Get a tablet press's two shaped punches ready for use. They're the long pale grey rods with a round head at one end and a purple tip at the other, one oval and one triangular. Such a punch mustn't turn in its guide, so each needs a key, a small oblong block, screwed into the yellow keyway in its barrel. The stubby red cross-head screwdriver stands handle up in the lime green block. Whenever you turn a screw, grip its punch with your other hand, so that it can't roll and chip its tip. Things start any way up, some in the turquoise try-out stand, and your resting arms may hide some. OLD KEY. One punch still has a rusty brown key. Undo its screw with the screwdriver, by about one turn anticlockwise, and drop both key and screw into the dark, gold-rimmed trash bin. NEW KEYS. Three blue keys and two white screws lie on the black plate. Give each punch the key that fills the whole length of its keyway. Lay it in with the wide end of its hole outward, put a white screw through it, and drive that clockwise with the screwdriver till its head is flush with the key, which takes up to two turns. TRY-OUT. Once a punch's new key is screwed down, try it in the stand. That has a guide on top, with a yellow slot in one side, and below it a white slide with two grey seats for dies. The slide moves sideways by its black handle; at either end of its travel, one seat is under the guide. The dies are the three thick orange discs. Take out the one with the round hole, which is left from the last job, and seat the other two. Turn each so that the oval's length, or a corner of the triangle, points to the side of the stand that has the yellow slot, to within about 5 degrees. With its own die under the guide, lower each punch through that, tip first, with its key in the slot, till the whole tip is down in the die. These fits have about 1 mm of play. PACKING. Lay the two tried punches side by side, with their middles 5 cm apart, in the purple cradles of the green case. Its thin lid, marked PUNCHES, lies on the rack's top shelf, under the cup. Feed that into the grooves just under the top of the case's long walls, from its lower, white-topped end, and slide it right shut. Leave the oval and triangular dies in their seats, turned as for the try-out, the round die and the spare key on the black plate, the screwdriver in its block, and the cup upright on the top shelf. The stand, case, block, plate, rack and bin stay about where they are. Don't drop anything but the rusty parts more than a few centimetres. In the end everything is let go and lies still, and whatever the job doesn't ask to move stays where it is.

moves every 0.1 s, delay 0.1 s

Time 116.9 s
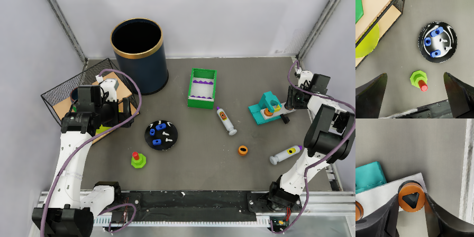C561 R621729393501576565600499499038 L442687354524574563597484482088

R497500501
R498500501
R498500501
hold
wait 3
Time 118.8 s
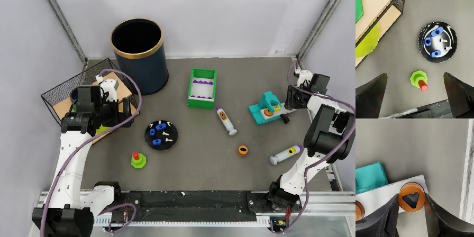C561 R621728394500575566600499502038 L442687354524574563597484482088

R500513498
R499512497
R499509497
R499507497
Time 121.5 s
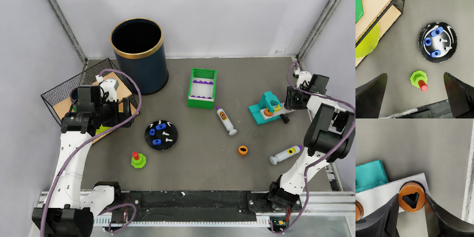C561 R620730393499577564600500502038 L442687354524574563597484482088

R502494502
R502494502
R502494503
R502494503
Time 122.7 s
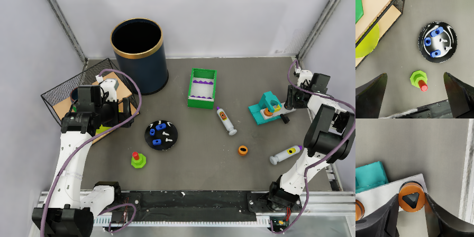C561 R621728394500575566600499502038 L442687354524574563597484482088

R499503499
R498503499
R498503498
R498503498
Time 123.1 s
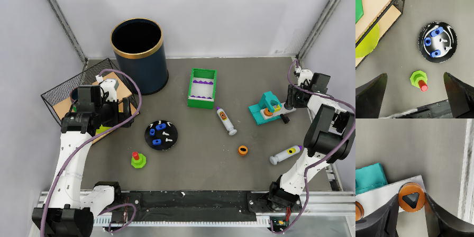C561 R621728394500575566600498502038 L442687354524574563597484482088

R498503498
R499503498
R499503498
R499503498
R499503498
R499503498
R499503498
R500503498
R500502499
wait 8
R500504499
R500507498
R500509498
R501510499
R502509501
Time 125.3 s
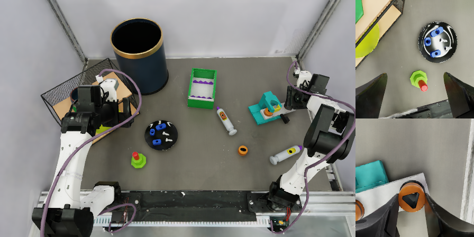C561 R620729393500576565600499502038 L442687354524574563597484482088

R502509503
R502509502
R502507501
R501506501
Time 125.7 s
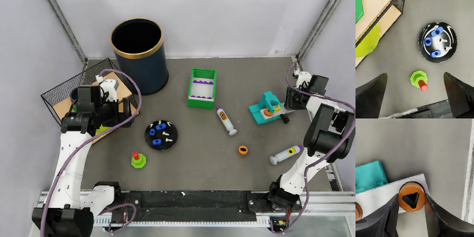C561 R620730393500576565600499502038 L442687354524574563597484482088

R501506500
R501506500
R501506500
R501505501
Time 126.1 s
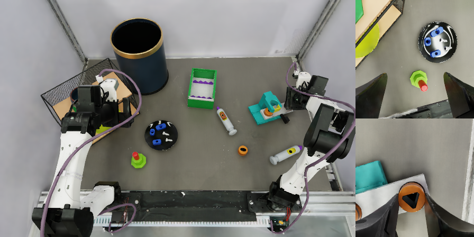C561 R620731393500576566600499502038 L442687354524574563597484482088

R501503500
R501503500
R501503499
R501503499
R501503499
R500503500
R500503499
R501503499
R500502500
R500502499
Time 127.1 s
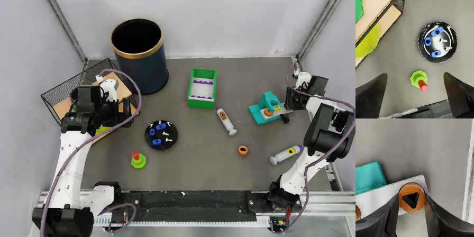C561 R621731394500575566600499502038 L442687354524574563597484482088

R499502499
R499502499
R499503499499500500515
R499503499499500500515
R499502499499500500514
R498501497
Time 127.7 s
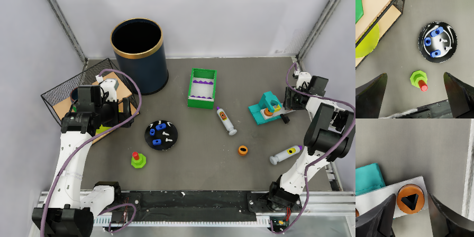C561 R621731394500574567600498502051 L442687354524574563597484482088

R498502496
R498502496
R498501496
R498501496
R498501496
R498502496
R498501496
R498501497
R498501497
R499501498
R499501497
R498500498
R498501498
R498501498
R498500498
R498500498
R499501498
hold
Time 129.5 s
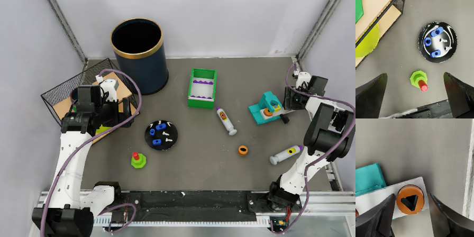C561 R621731394500575566600498502051 L442687354524574563597484482088

hold
hold
R500486498500500501500
R500471497501500501500
R499455487504499504495
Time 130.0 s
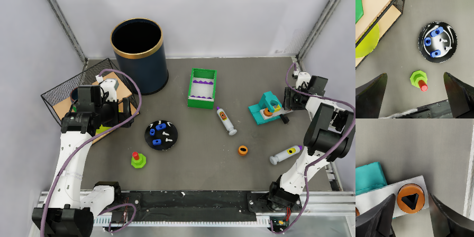C561 R620731392499577563600500502051 L442687354524574563597484482088

R500439484510498505495
R498426481516495504491
R495422477519493502495
R488440472515488500490
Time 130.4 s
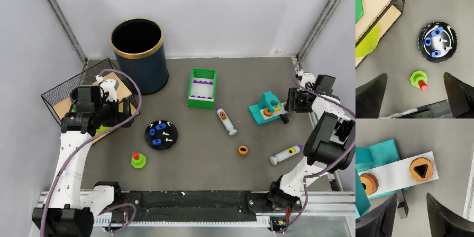C561 R616715380492577564600506505042 L442687354524574563597484482088

R482459471511483498493
R487476482509485498494
R494498495507485496495
R502510508507487495500
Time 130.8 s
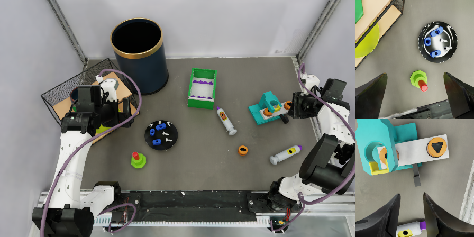C561 R610711370484577561598507516035 L442687354524574563597484482088

R506516515507488494500
R508514518508490494500
R510509522511492494500
R511502525513494494500
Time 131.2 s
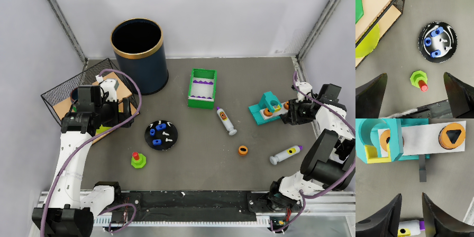C561 R609720367480582554597508524032 L442687354524574563597484482088

R512499528514496494500
R512498528514497495500
R511497527514497495500
R511497527514497495500
